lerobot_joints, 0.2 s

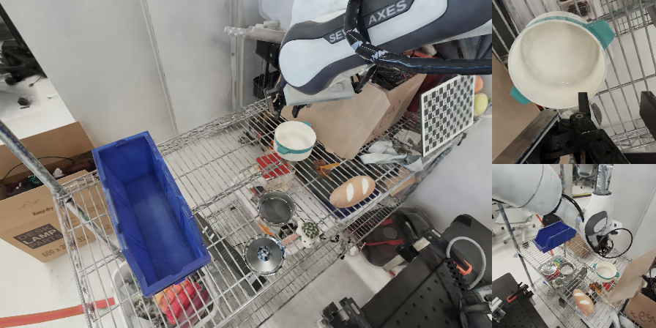R joints 6 43 -6 -87 0 141 19, 765 -5 160, 20 -6 -98, 30 95 0, 46. Camera 369 369 583, 54 -35 -76, -52 -85 2
{"j1.pos": 5.6, "j2.pos": 43.5, "j3.pos": -6.4, "j4.pos": -86.8, "j5.pos": 0.0, "j6.pos": 140.7, "j7.pos": 18.8, "grip.pos": 52}

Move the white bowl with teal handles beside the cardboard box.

{"done": true}
